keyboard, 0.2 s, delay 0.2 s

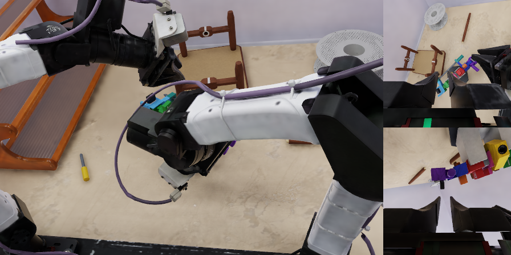R -14 528 485, 25 69 68, -70 -35 62, 26. L -95 439 574, 79 52 32, 14 35 -93, 29. Camera 701, -12 73 68, 99 16 0

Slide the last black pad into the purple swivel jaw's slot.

R> d9 r9 w3 k2 j8
